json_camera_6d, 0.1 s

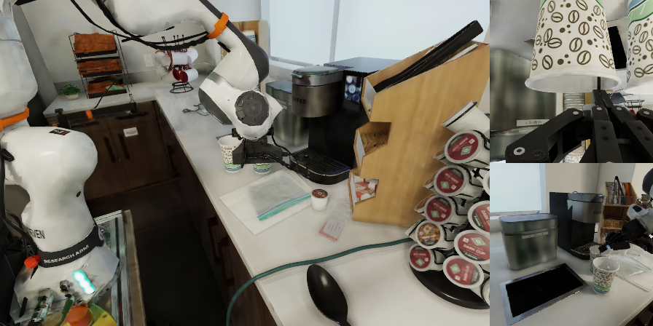R 27 -89 846, 4 6 100, -100 4 4, 2. Camera 468, -7 -87 -49
{"arm": {"position": [0.027, -0.089, 0.846], "rotation": [0.037, 0.997, -0.060, -0.998, 0.040, 0.039], "gripper": 0.002}}

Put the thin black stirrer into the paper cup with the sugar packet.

{"arm": {"position": [0.037, -0.087, 0.847], "rotation": [0.042, 0.997, -0.070, -0.998, 0.046, 0.049], "gripper": 0.002}}
